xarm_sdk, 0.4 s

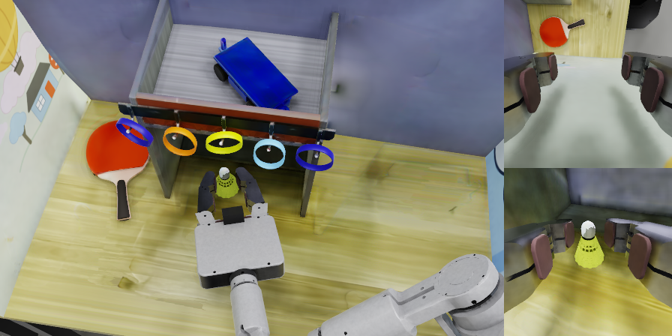R 550 79 77, 87 27 -41, 28 -96 -3, 55. L 427 433 514, -1 -3 -100, -100 0 1, 102. Camera 61 -51 1092, 45 7 -89, 15 -99 0
right.set_servo_cartesian([549.9, 79.4, 76.6, -175.5, -65.6, 12.4])
right.set_gripper_position(464)
left.set_servo_cartesian([426.8, 433.0, 514.1, 179.7, -1.5, -90.1])
left.set_gripper_position(850)

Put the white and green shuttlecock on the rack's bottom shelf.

right.set_servo_cartesian([555.7, 80.0, 72.0, -175.3, -65.3, 12.1])
right.set_gripper_position(465)
left.set_servo_cartesian([426.9, 433.1, 514.3, 179.7, -1.5, -90.1])
